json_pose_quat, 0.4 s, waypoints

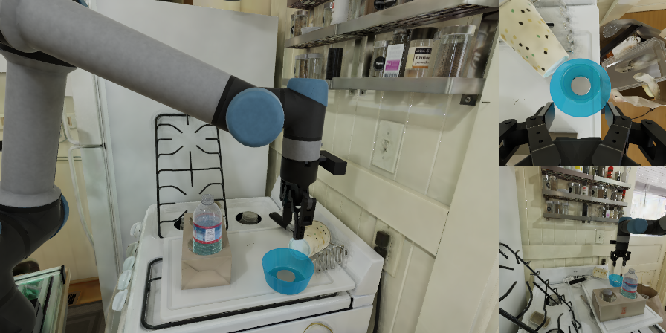R 576 -143 218, 0 0 -100, -27 -96 0, 61. Camera 239 -552 513, 46 84 -31, 88 -46 5
{"arm": {"position": [0.576, -0.143, 0.218], "rotation": [0.001, 0.991, -0.135, -0.001], "gripper": 0.061}}

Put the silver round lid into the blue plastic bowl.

{"arm": {"position": [0.576, -0.143, 0.253], "rotation": [0.002, 0.991, -0.135, 0.003], "gripper": 0.085}}
